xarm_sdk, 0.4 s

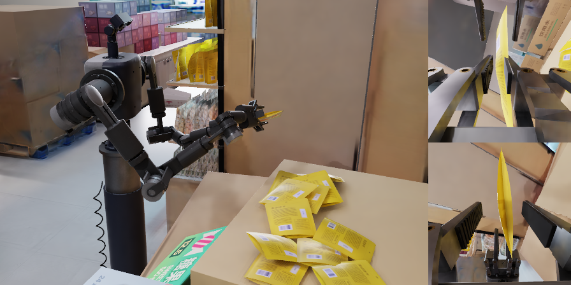R 627 -6 467, 43 88 -22, 28 -35 -89, 59. L 575 44 431, 90 -24 37, 27 -37 -89, 16. Camera 615 -1772 988, -10 93 -34, 99 11 0
right.set_servo_cartesian([626.9, -6.3, 466.9, -103.7, -23.1, -20.4])
right.set_gripper_position(670)
left.set_servo_cartesian([575.3, 44.2, 430.7, -67.3, -15.2, -111.3])
left.set_gripper_position(186)

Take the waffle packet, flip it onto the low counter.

right.set_servo_cartesian([629.1, -2.9, 466.8, -103.7, -23.1, -20.4])
right.set_gripper_position(531)
left.set_servo_cartesian([575.4, 44.2, 430.6, -67.3, -15.2, -111.3])
left.set_gripper_position(133)
